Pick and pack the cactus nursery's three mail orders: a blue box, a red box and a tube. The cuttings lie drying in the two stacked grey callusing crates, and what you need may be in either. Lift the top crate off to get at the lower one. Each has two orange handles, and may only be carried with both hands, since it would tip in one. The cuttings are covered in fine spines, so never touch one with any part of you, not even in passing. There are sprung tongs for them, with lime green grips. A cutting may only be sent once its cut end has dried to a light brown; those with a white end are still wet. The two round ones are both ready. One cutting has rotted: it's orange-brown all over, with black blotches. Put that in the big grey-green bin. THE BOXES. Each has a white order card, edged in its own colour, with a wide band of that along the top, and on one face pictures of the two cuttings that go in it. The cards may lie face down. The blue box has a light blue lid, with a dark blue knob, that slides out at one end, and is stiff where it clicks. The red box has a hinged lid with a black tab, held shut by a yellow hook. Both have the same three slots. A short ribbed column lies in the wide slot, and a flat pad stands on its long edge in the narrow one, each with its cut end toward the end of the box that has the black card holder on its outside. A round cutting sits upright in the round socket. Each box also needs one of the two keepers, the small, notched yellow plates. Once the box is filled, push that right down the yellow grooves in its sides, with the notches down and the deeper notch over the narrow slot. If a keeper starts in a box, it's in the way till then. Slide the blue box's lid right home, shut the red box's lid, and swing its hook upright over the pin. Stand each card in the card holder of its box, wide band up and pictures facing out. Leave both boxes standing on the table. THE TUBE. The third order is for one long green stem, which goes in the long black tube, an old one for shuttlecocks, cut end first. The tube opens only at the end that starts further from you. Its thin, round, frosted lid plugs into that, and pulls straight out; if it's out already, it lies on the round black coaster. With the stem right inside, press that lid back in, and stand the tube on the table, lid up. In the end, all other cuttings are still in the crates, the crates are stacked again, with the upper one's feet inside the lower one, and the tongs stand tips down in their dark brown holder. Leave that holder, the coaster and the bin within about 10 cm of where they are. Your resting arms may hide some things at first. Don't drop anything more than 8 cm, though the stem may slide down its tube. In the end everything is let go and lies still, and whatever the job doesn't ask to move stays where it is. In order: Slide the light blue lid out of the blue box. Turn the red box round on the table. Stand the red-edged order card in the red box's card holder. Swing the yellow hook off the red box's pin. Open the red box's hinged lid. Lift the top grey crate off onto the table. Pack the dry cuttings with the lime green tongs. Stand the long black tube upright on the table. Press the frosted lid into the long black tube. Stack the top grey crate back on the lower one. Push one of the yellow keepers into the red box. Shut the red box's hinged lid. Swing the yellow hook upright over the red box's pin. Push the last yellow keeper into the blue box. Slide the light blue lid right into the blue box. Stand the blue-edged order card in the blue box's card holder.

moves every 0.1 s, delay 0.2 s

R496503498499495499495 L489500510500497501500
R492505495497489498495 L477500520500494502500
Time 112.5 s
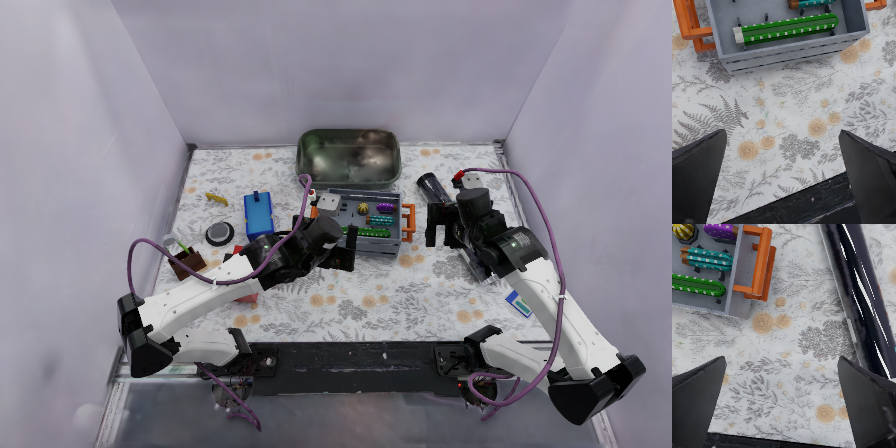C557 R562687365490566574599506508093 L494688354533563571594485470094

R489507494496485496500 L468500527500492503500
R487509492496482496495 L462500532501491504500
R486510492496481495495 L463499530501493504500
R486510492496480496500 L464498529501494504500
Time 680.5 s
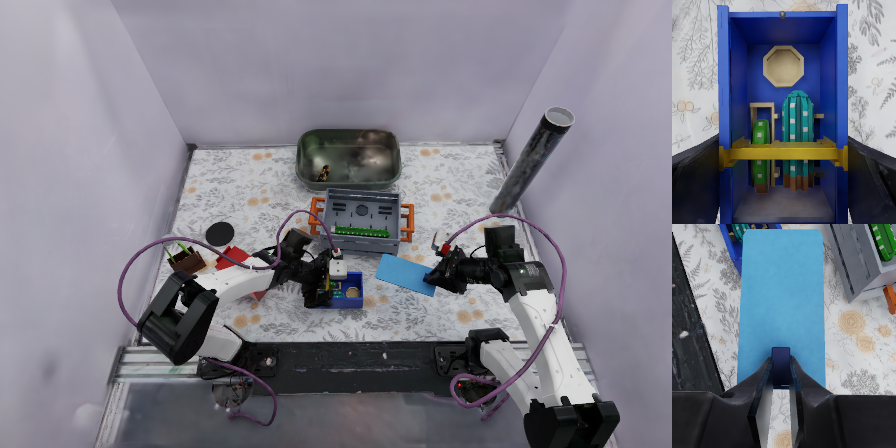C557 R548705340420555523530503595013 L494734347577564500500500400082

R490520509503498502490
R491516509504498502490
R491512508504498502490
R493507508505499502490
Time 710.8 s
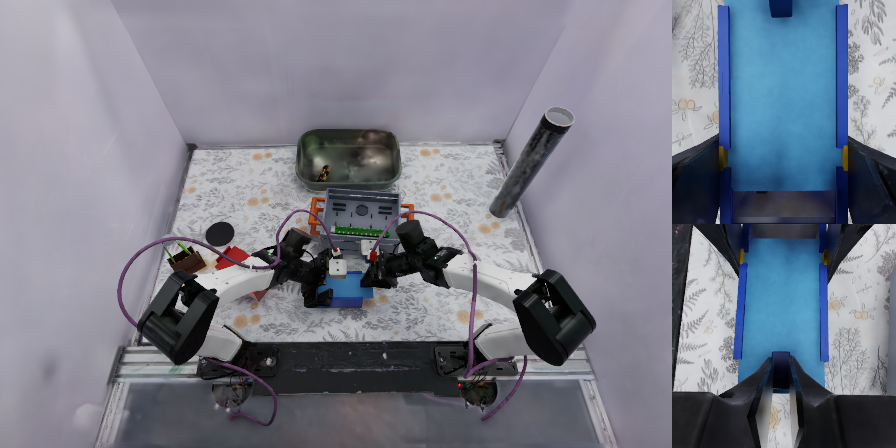C557 R512723347414550496497504600014 L493734348577564501501500400082

R488501504503501500490
R491501504
R494501503
R495501503503502500490
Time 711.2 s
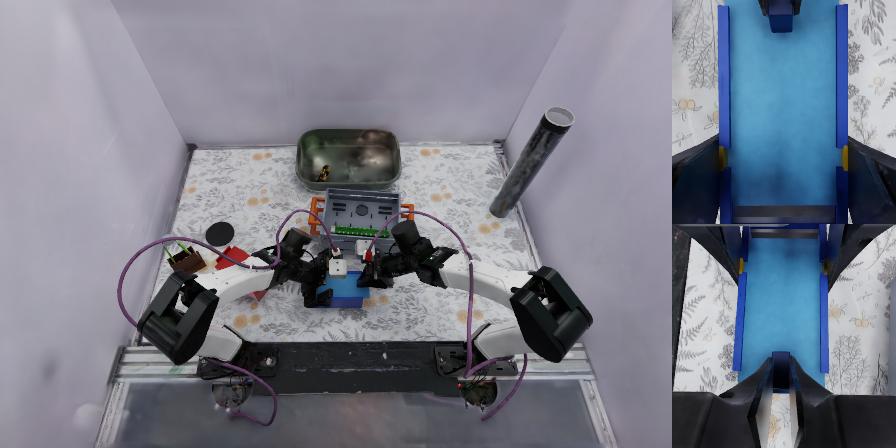C557 R510724347414550496497504600013 L493734348576564501501500400082

R495501503503502500490
R496501503
R499501504
R500502504
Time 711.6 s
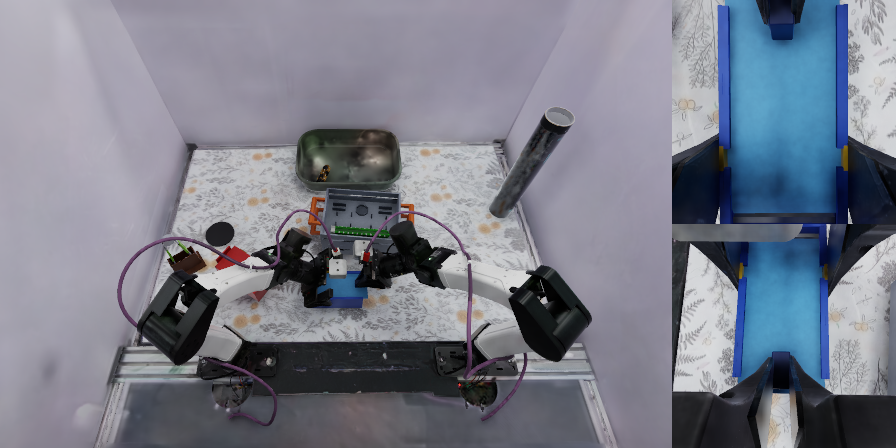C557 R509723347414550497498503600013 L493734348576564501501500400082

R501502504
R501502503
R502501502
R502501502
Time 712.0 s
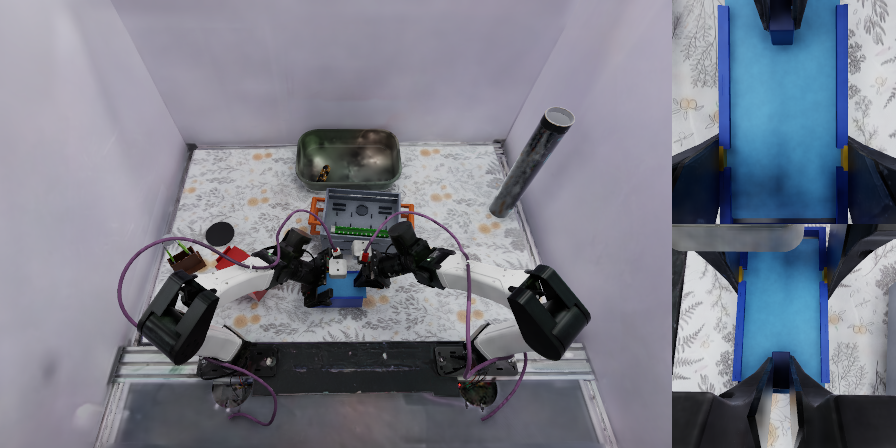C557 R508723347413550497498502600014 L493734348576565501501501400082

R502502501 L501499498
R502501501 L501499498
R502501501 L501499498
R502501501
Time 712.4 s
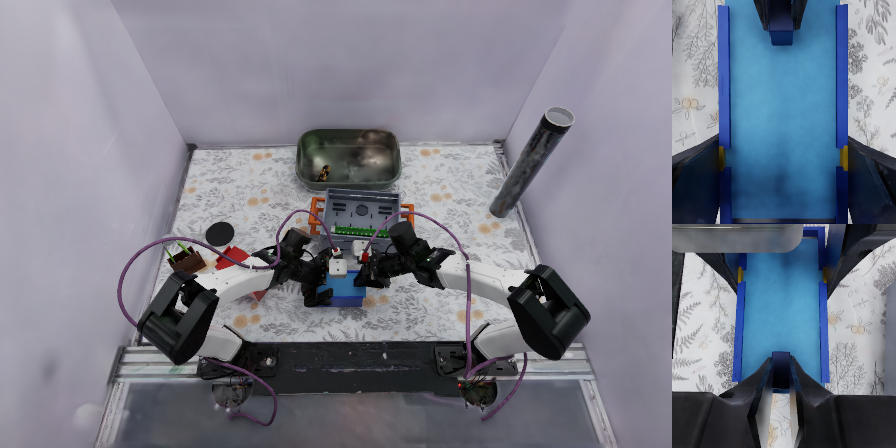C557 R508724347413550498498501600014 L493734348576565502501501400082

R502501501
R502501500
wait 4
R498500500
R496500499
R493500500
R491500500
R490500501
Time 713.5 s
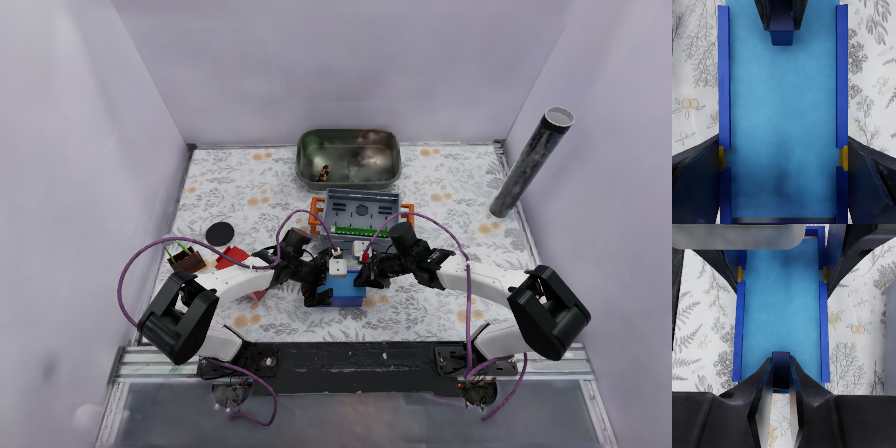C557 R508724347413550498498501600014 L493734348576565502501501400082

R489500501
R491501502
R493500502
R494500502
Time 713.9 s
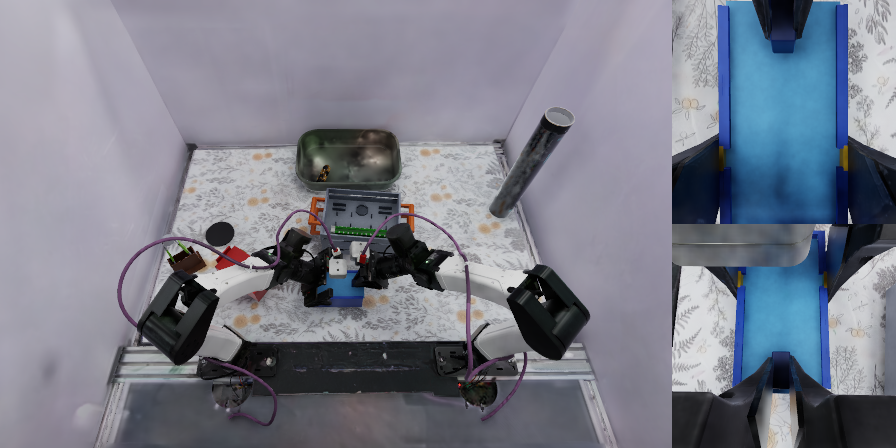C557 R507724347413550499499500600014 L493734348576565502501501400082

R494500502
R494500502
R494500502
R494500502
R494500501
R494500501
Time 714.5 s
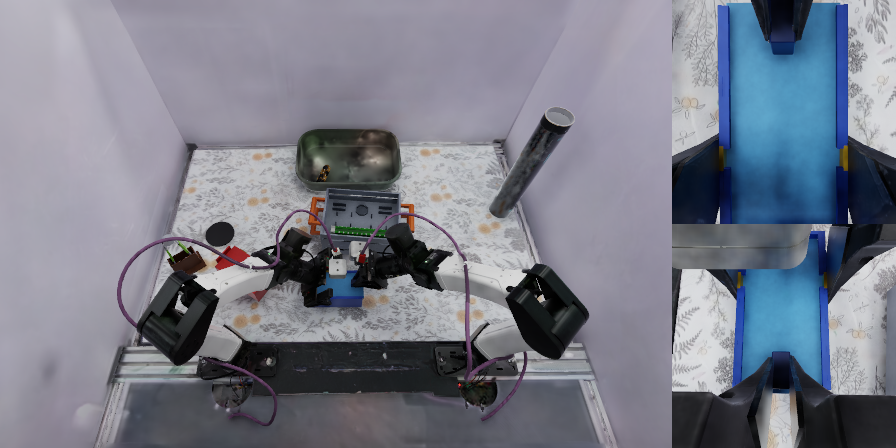C557 R507724347413550499499501600014 L493734348576565502501501400082

R492500501
R490500502
R489500502
R487500501
R488500501 L503500500
R489500502 L503499500
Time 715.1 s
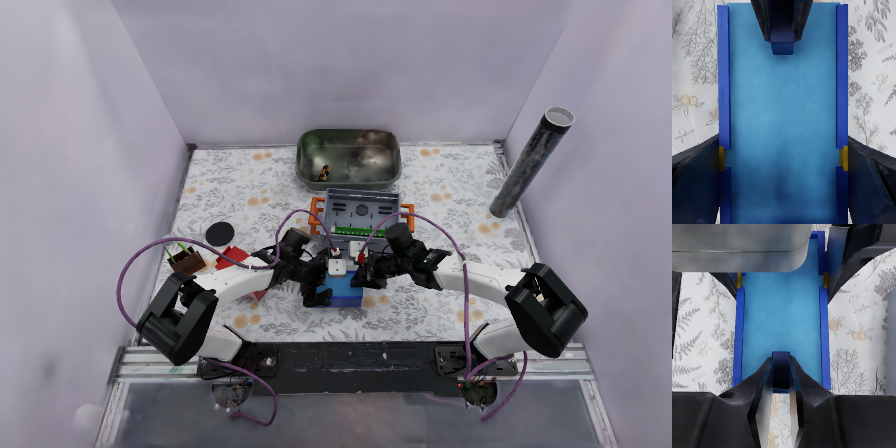C557 R506724347414550498499501600014 L493734348576565501502500400082

R490500502 L504499500
R490500502 L504499500
R491500502 L504499500
R491500502 L505499500
R491500502 L505499500
R491500502 L505499500
R494500502 L505499500
R497500502 L505499500
R498500502 L505499500
R501500502 L505499500
R503500501 L505499500
R504500502 L505499500
R504501501 L505499500
R504501500 L504499500
R504501500 L504499500
R504501500 L504499501
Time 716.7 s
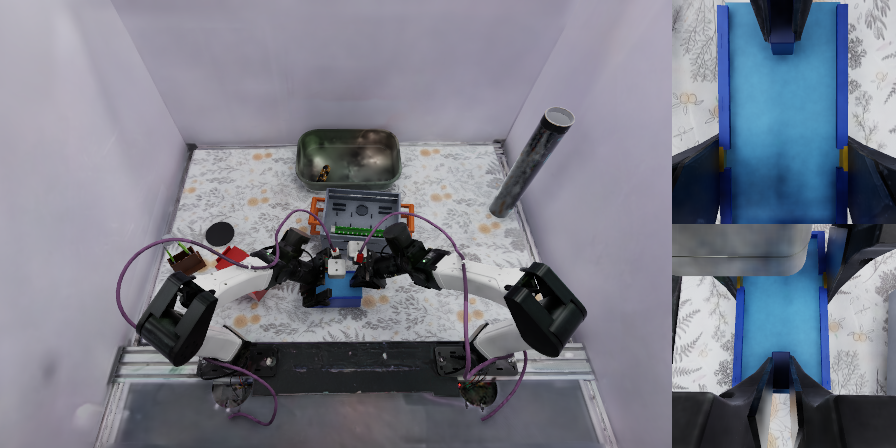C557 R506724347414550498499502600013 L492734348576565501502500400082

R503501501 L503499501
R503501501 L503500501
R502501501 L502500502
R502501501 L502500502
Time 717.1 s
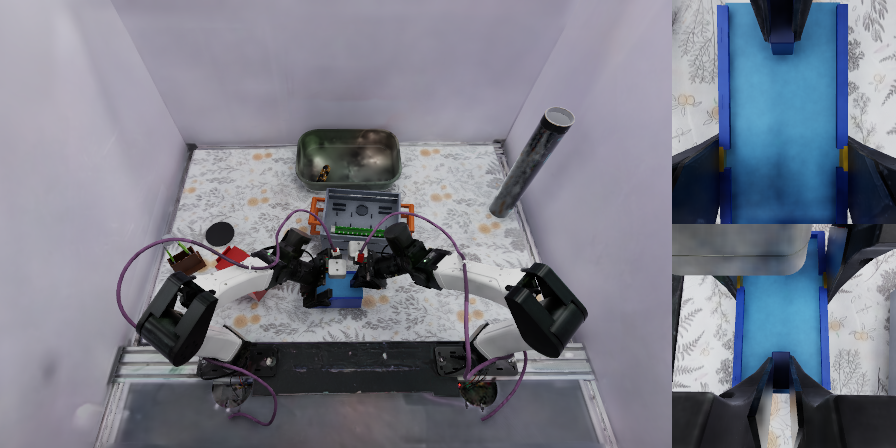C557 R506724347414550497498502600013 L493734348576565501502500400082

L502500502
hold
hold
hold
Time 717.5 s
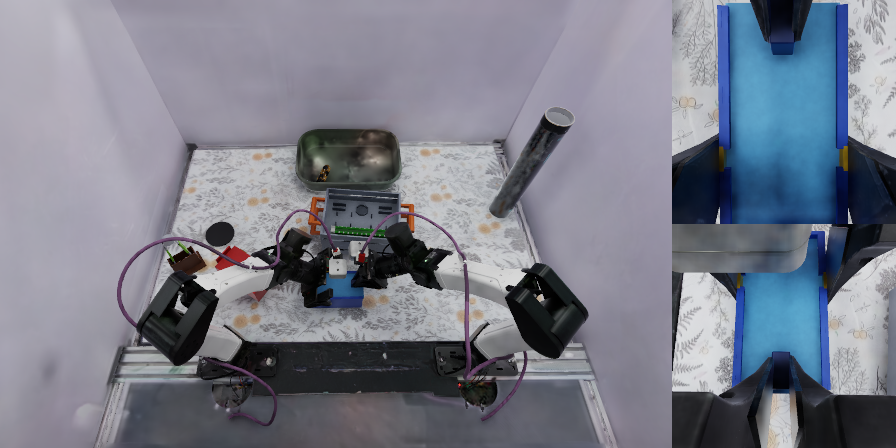C557 R507724347414550498498502600013 L493734348576565501502500400082

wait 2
R499500500500499500527
R500501500500499500527
R499500499500499500524
L494503501500498503490
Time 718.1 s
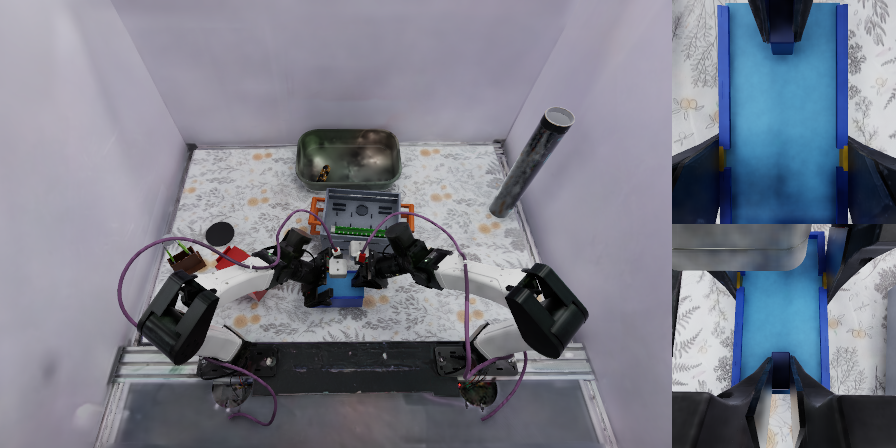C557 R507724347414550498498501600038 L495733348578562500500500400082

L493504502501497504490
L493504502500497504490
L493504502500497504490
R511490498 L493504502500497504490
R523479499 L494504502501498503490
R529476498 L495503501501498503490
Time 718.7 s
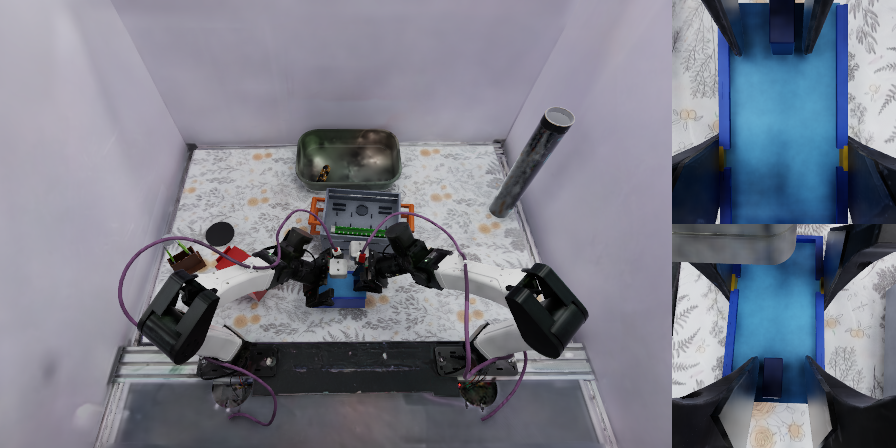C557 R507724347414551498498501600040 L495733347578562499499500400082

R526474496 L496502501
R518479493499497502500 L497501500
R514485493498496501500 L498500500
R511486495499497501500
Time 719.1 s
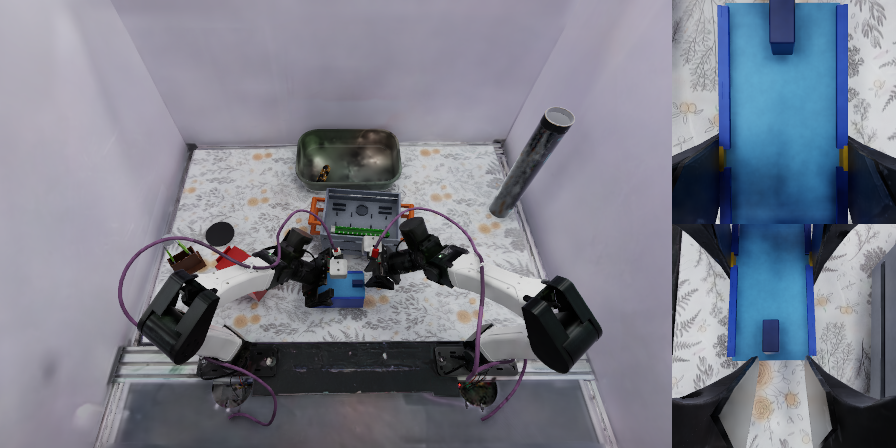C557 R516720348414551500501501600040 L494734348577564501501500400082

R508484496500497502500
R506481497501497503500
R505480498501497503500
R506481499502497503500
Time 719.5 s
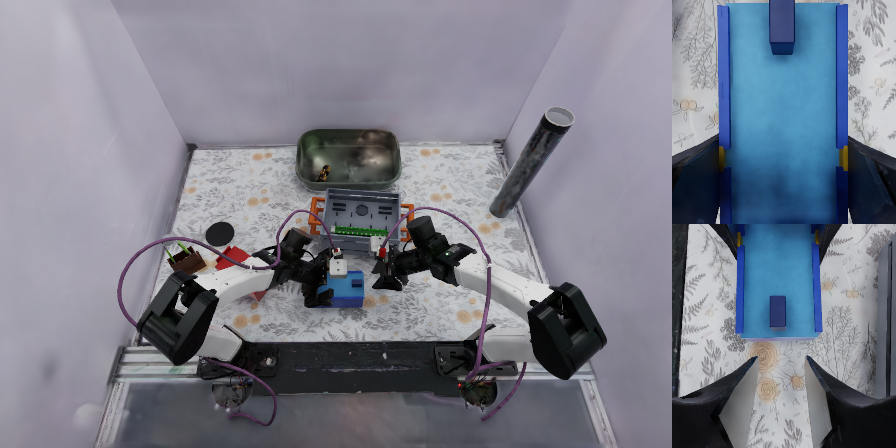C557 R520720347415553499501503600040 L494734348576564501501501400082

R504482498502497503500
R501484498501497504500
R498484497501497504500
R497485498501497504500
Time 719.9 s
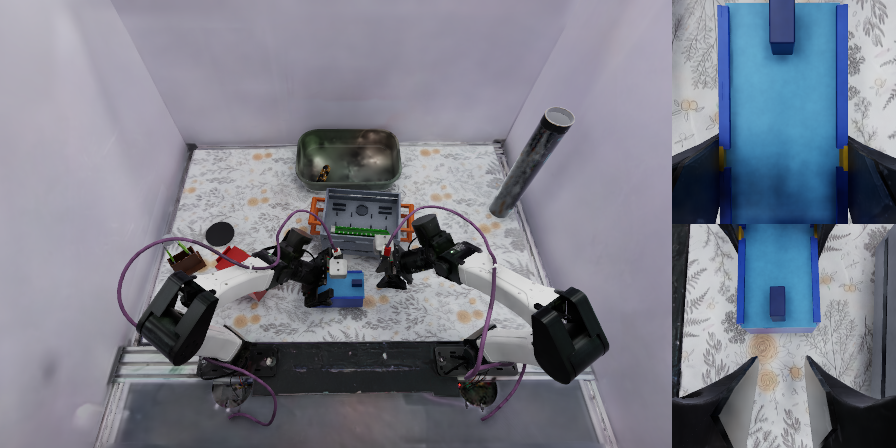C557 R522719347415553499500503600040 L494734348577564501501501400082

R497485499501498503500
R497485499501498503500
R497486500501498503500
R498491499
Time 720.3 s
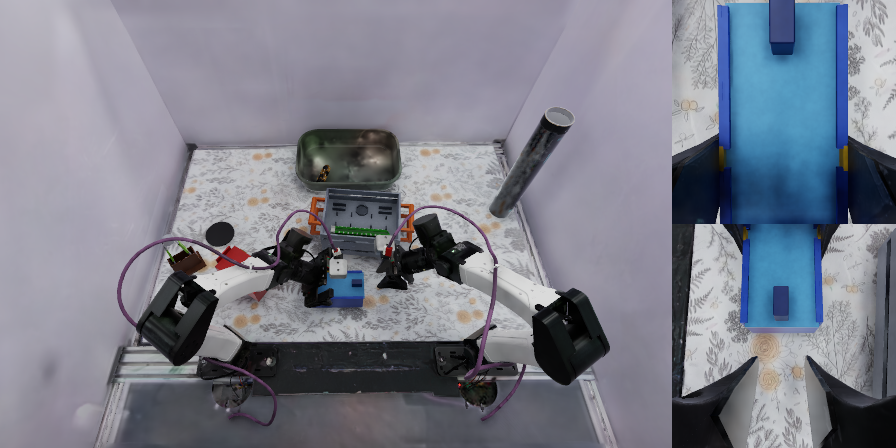C557 R522717347415552498499503600040 L494734348577564501501501400082

R500497499
hold
hold
hold
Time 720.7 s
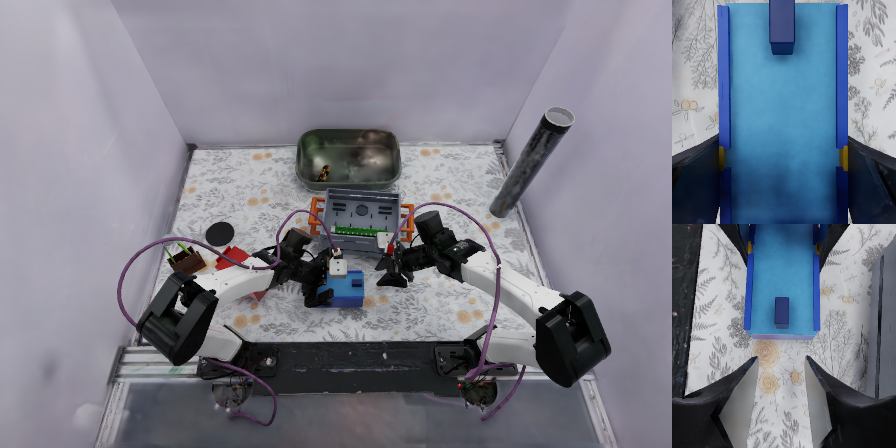C557 R522715347414550497497502600040 L494734348577564501501501400082

hold
R514503501500506495500 L500489498
R527506501499512490500 L499477498
R540508501499517485505 L498466496499493501490
R547513500498520481505 L497457498500487501490
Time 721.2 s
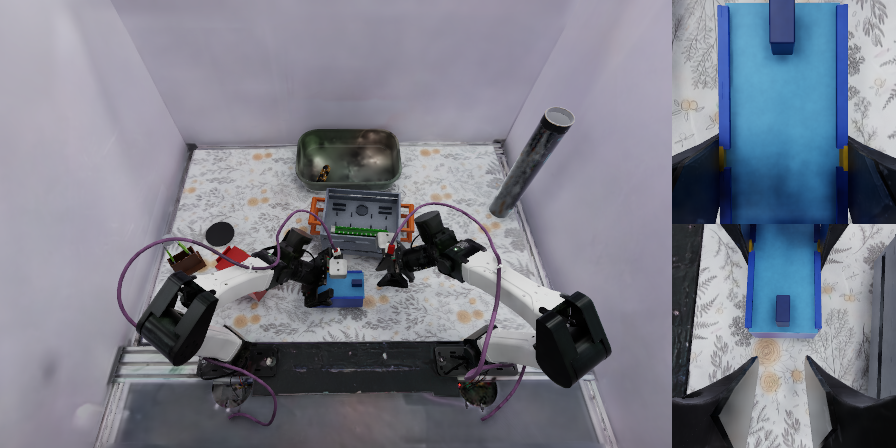C557 R524714347414551499500502600040 L493733347576565501501500400082

R551519499495521477506 L496457499500479501490
R554523498493521476500 L494463498499474501490
R555523498491521475505 L491470499497470502490
R556520498492520475500 L490473500496467503490
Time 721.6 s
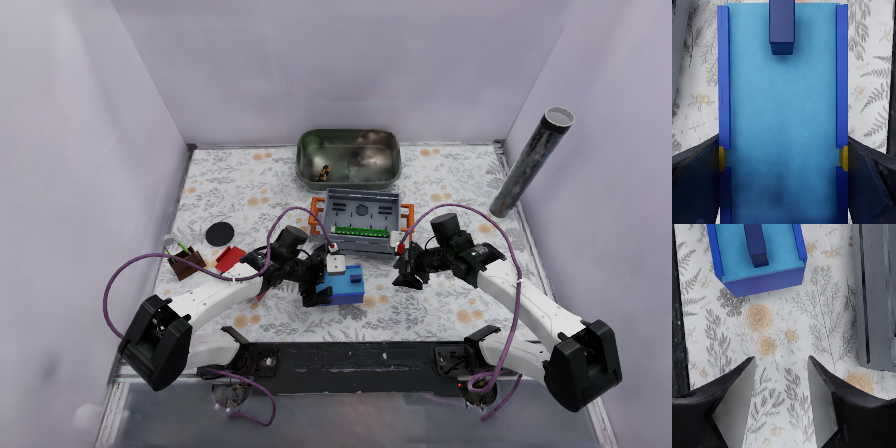C557 R536715347424563513518501598046 L492721345577563511512503401082

R556516499493519475505 L489479504497465503490
R557515498493518475500 L488483507498464502490
R558515497492517474505 L488485512500463501490
R558515496491516474500 L488487515501462500490
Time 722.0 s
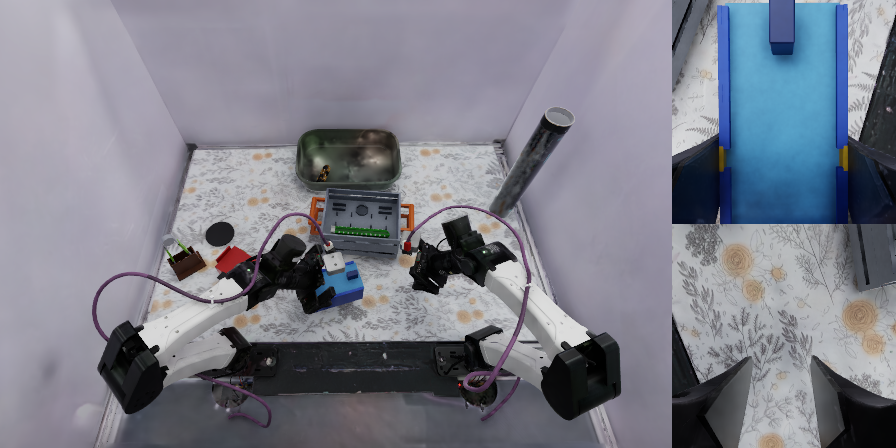C557 R550719347441578521536503593051 L490716341571565527535500406082

R559515495489514474506 L488490516502462500490
R560515495488514474500 L487492516502462500490
R545512495491510479500 L489492516503469500490
R544510494490508480500 L488491517503469500490
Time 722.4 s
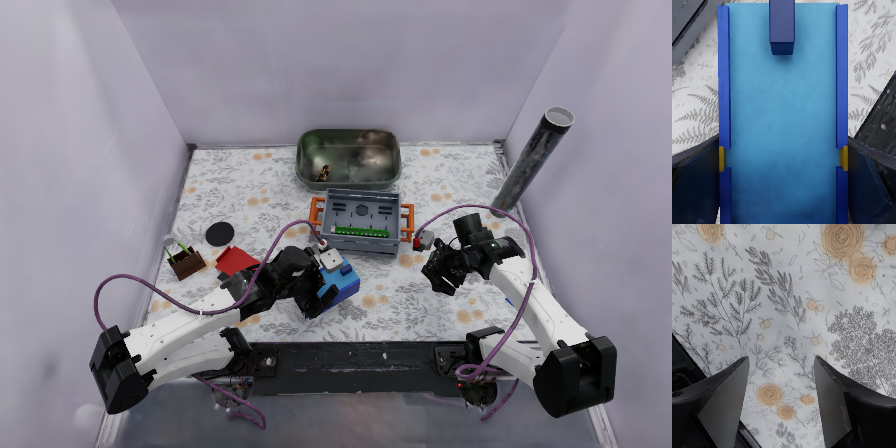C557 R565722348461590521551502586057 L488714340560567543559500419082

R546509494490508479500 L488489517504468499490
R539508496491507482500 L490488516505473499490
R544509495489508481506 L491486516506471499490
R546508494488507480506 L490484517506469499490
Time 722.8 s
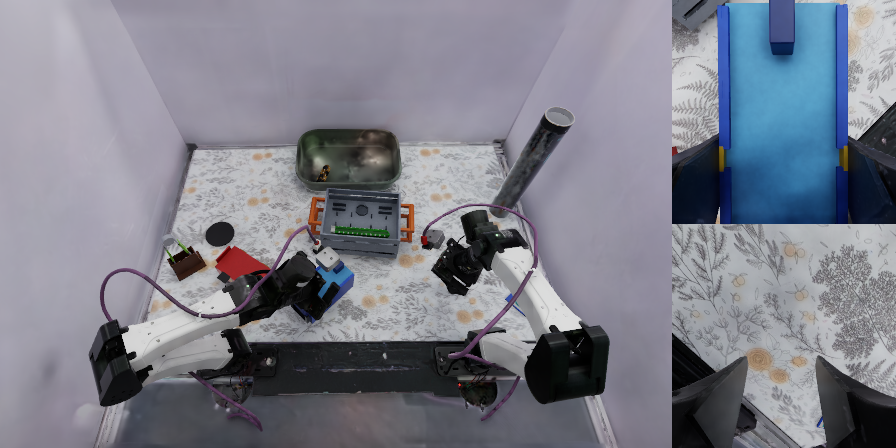C557 R576724347477596516559500581057 L485716339549569553574499432082

R540506495489506483500 L492483517506473499490
R544507494488506482500 L492483517507471499490
R546507492487505481500 L489484517507469499490
R541506493488505483500 L490485517507472500490
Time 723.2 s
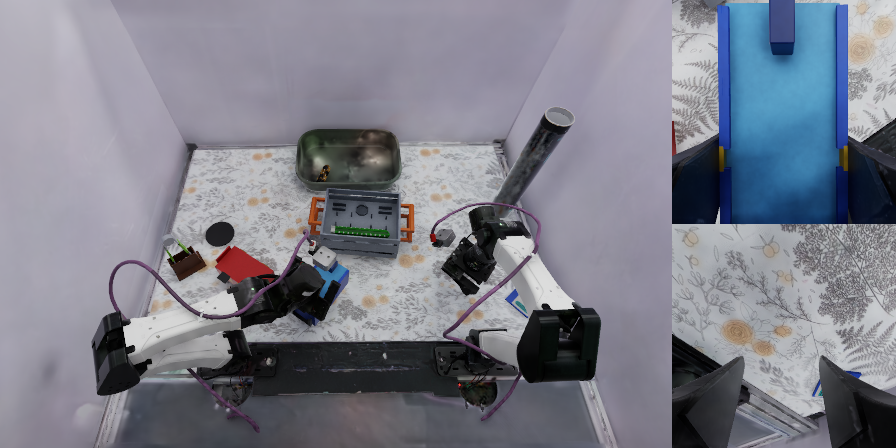C557 R585726347489599509564500577063 L483715339539570560585499447082

R545506492486505482506 L489486518507471500490
R547505492484504481506 L487487521508469501490
R542504493486503484505 L488487520509473501490
R545504491484503483500 L489488522509472502490
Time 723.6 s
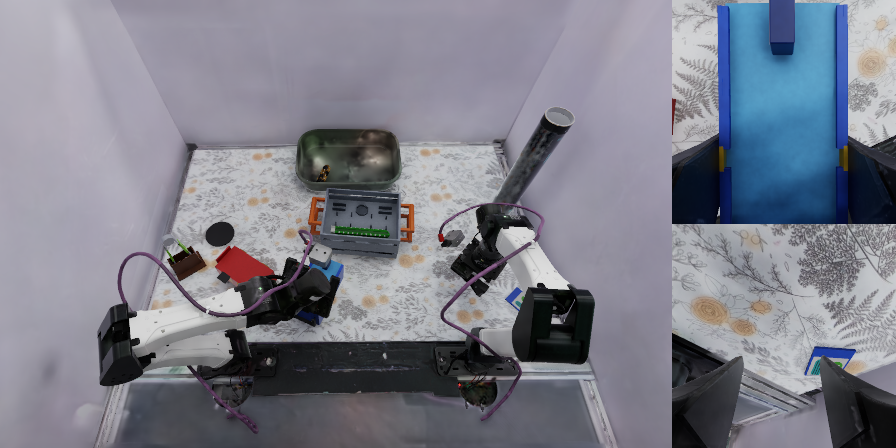C557 R596728347501600499569500573068 L482715339526571566593499465082

R547504490483503483500 L487489524509471502490
R542502491484502484500 L488488524510473503490
R545503490482502484506 L487489525510472503490
R547502489480501483506 L485490525510471503490
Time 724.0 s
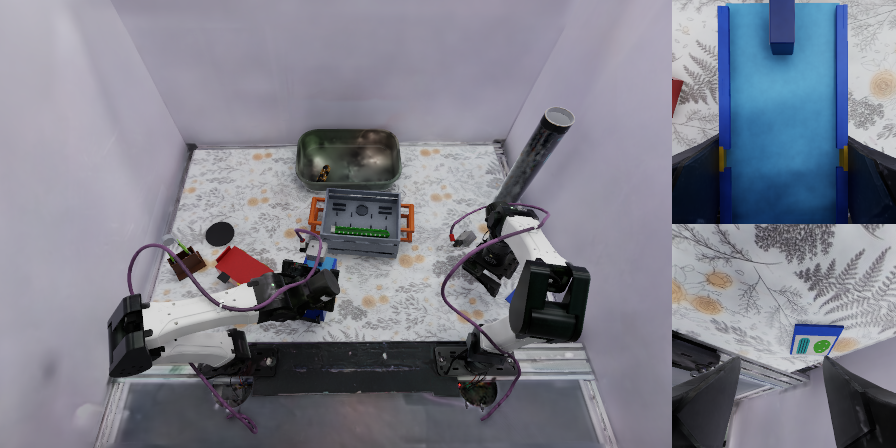C557 R608730347512598487573501568069 L482716341513572568599499483082

R542500490482501485505 L485488524510474504490
R531498489486500488500 L484489526511473505490
R517495489490498491500 L481490527511470506490
R510494491493497494500 L479490530511467507490
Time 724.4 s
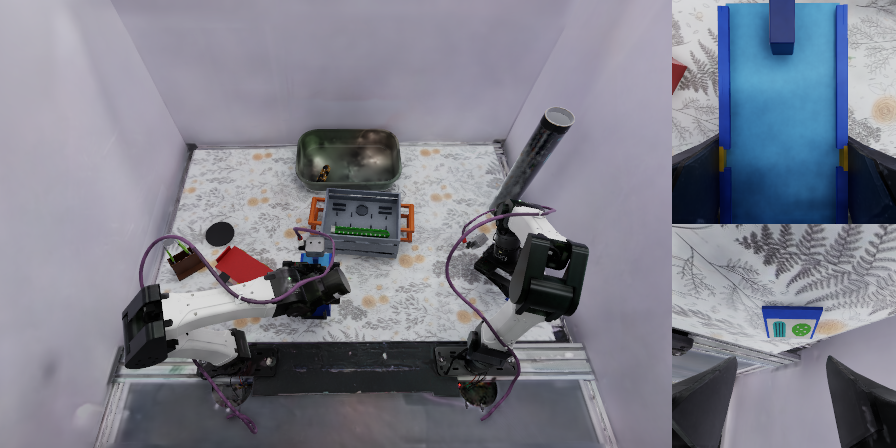C557 R618733347520595474576502566075 L482717342501573568600498501082

R508494491493498495500 L478491530511465508490
R507495491493498495500 L476496530511467508490
R507495490493498495500 L475501529511469509490
R506496491494499496500 L475510528511476510490
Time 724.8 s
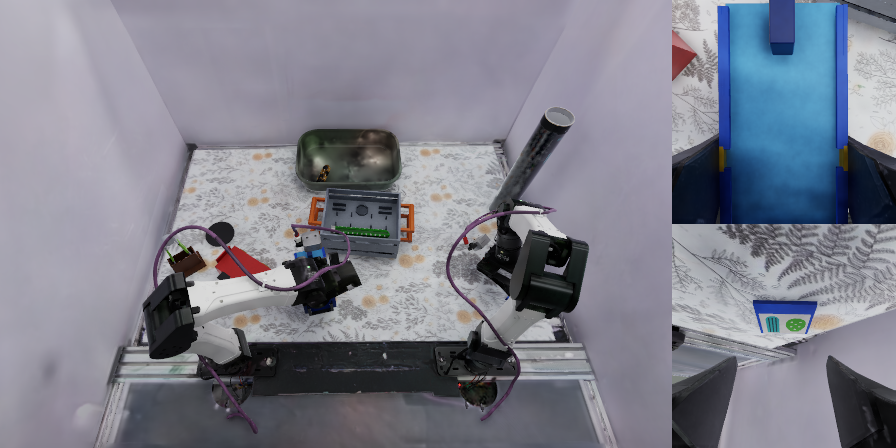C557 R619732347522594474575501566075 L481718347482574565596498529082

R504498493495499497500 L477513526511482511490
R502499495497499498500 L480509523511489510490
R501500497 L481508520511493510490
L480509518511495511490
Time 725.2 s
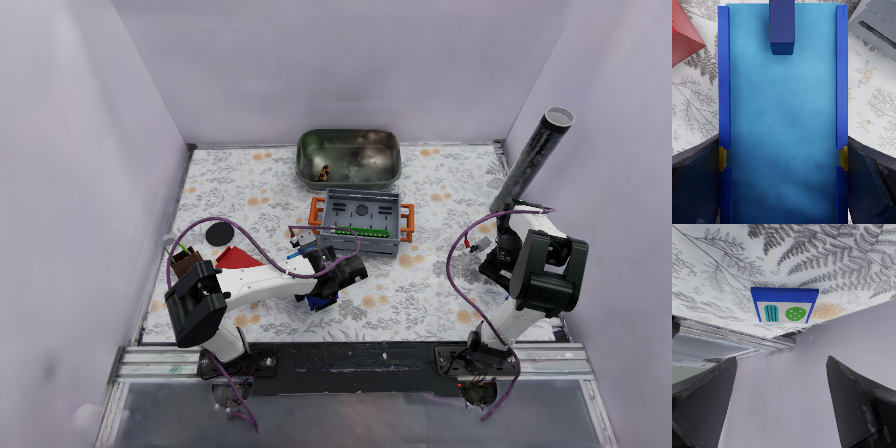C557 R620731345526592469574502567075 L480724350470574560588499547082

L478511515510496513490
R498501499 L477509514509496514490
R498501499 L477506514509497514490
R498501499 L477504514509497514490
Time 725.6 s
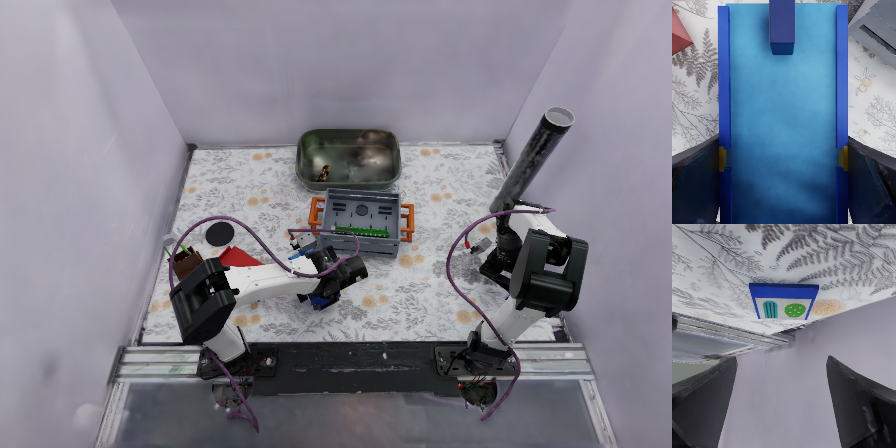C557 R621731345527591469574501567075 L481729351470574560587496548082

R499501499 L476504513509497514490
R499501499 L476506512509497514490
R499501499 L475506512509497514490
L475504512509497514490
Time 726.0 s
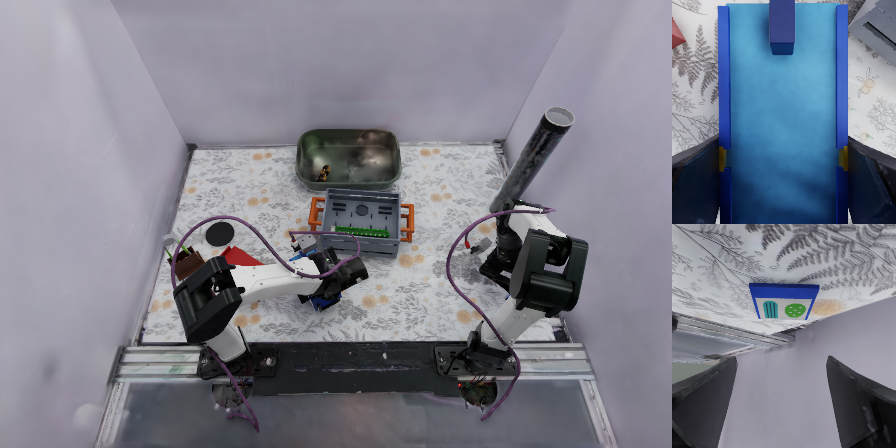C557 R621731345526591469574502567075 L481731352470574560587496549082

L476503511508497514490
L477502509507497514490
L477502508506497514490
L477501508506498513490
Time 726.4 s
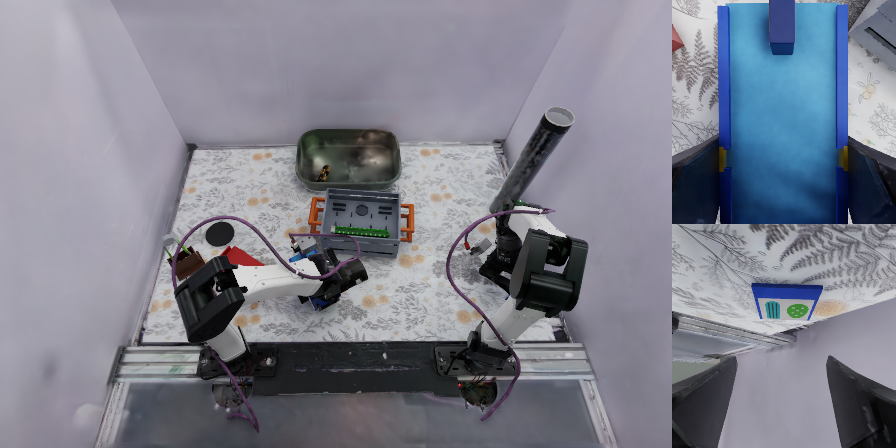C557 R620731344526591468574502567075 L481732353469572562587495549082

L477501507505498513490
L478500507505498512490
L482499506504498510490
L486497504504499508490
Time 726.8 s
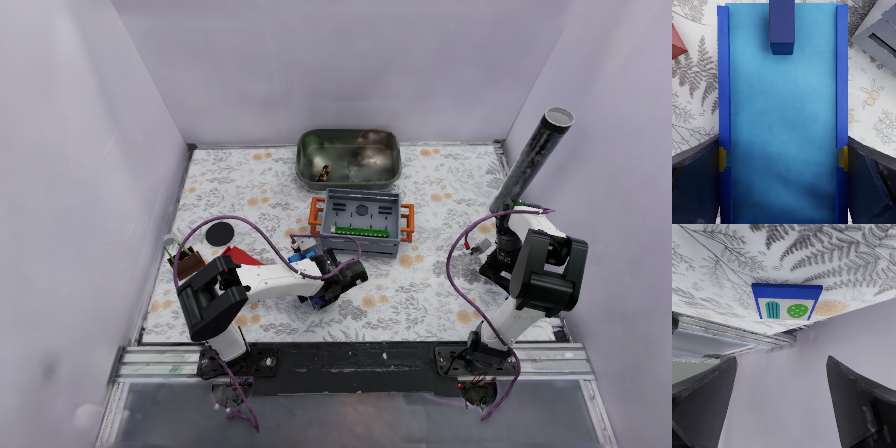C557 R620731344526591469574502567075 L479733354466570563587498550082

L490495503503500506490
L494494503503500504490
L498493504503501502490
L500494504503501501490
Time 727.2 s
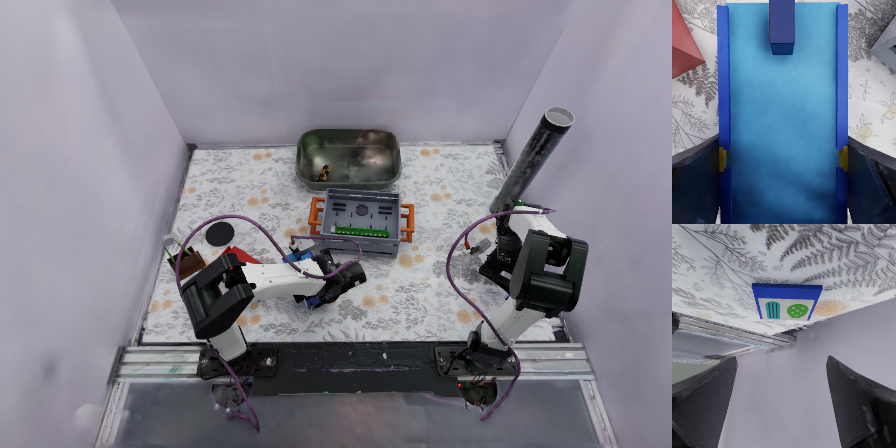C557 R620731344526591469574502567075 L475733354461567563586503551082

L502495503
L502496502
L503497501
L503498500
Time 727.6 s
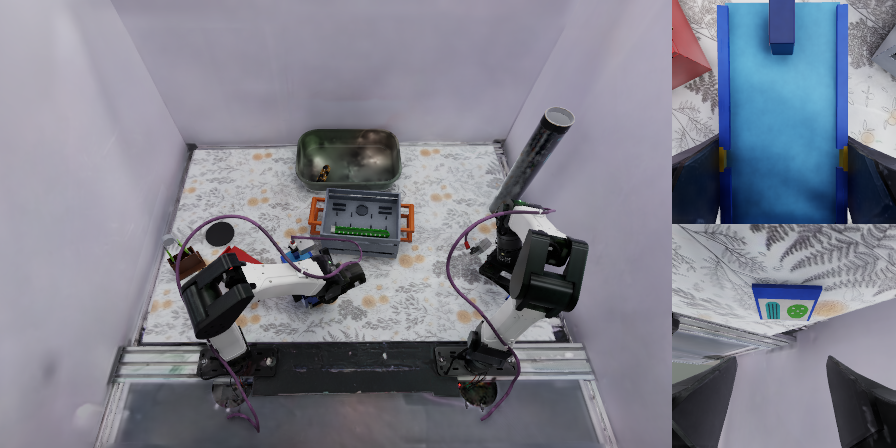C557 R620731344526591469574502567075 L475733355460565564586503551082

L503498500
L503498500
L503498500
L503498500
L503498500
L503498501
L502498501
L502498501
L503498501
L503499500
L502499500
L502499501
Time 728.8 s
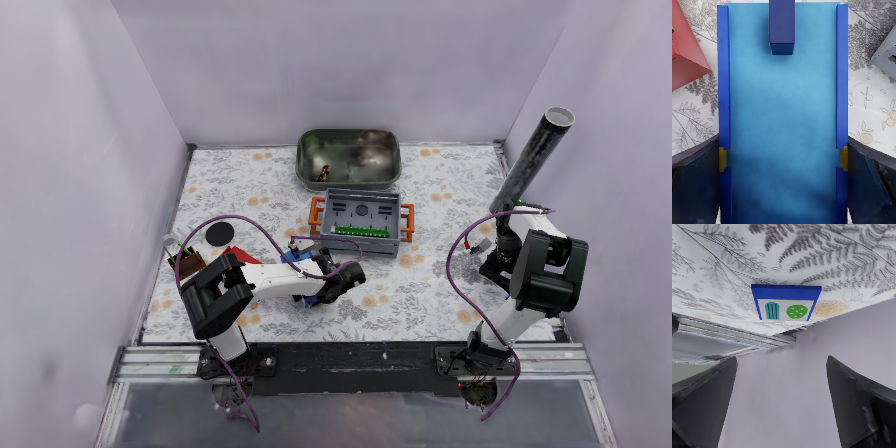C557 R620731344526592469574502567075 L475732355460565565586503551082

L502502501
L502505501
L502506500
L501509500
L500512499
L499512499
L497512498
